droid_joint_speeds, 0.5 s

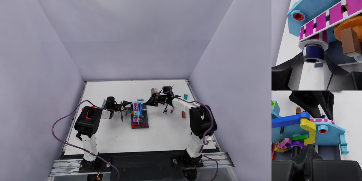R joints 13 111 71 -5 -73 -42, 379 -56 149, -1 98 -20, 100 1 -2, 0. L joints -14 118 52 42 63 68, 413 66 78, 18 -96 -19, -71 1 -71, 36. Camera -55 41 878, 62 -2 -79, -4 -100 0

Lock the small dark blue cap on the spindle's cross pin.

[0.00, 0.00, 0.00, 0.00, 0.00, 0.00, 1.00, -0.01, 0.01, 0.01, -0.01, -0.01, -0.02, 0.75]
